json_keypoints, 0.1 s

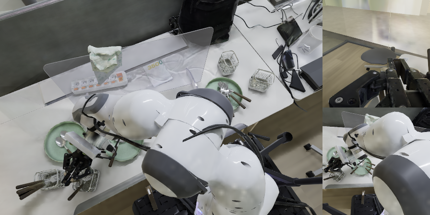R 329 470 235, -48 85 -21, 87 49 -3, 14. Camera 138 173 1039, 34 -17 -92, -45 -89 0
{"arm": {"points": [387.0, 367.8, 260.0, 314.1, 461.4, 235.3, 344.1, 478.2, 234.3]}}

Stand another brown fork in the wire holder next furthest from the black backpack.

{"arm": {"points": [395.5, 372.3, 242.1, 328.5, 469.1, 216.7, 345.9, 479.0, 216.7]}}
